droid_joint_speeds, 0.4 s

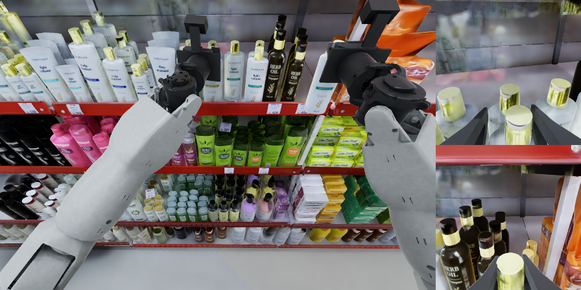R joints -28 -26 18 127 -51 -48 -48, 628 -179 848, 100 -1 -1, -1 -100 -1, 21. L joints 38 30 -32 -111 52 33 -34, 718 101 802, 98 -21 -1, -21 -98 0, 41. Torso joints -345. Base. Camera 157 62 1042, 68 2 -73, 2 -100 -1

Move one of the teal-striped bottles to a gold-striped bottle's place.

[0.00, 0.00, 0.00, 0.00, 0.00, 0.00, 0.00, 0.88, 0.00, -0.01, 0.00, 0.01, -0.01, -0.02, 0.02, 0.89, 0.000, 0.000, 0.000, 0.000]
